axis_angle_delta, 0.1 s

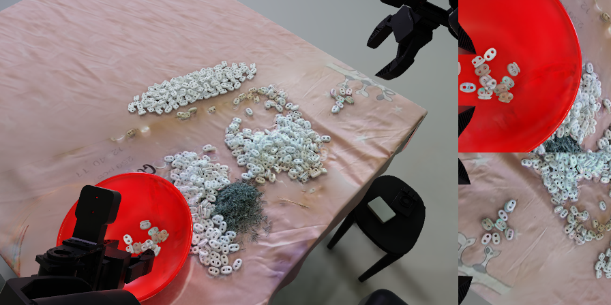R 449 -395 116, 31 27 -91, 67 -74 1, 94. L 531 270 74, 23 -41 -88, -88 -48 0, 59. Camera 265 279 722, 37 -38 -85, -73 -69 -1

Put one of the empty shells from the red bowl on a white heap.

right position: 0.0 0.0 0.0
left position: -0.4 -0.1 -0.7; rotation: -0.81 -0.08 -0.58 0.8; gripper: 5.8
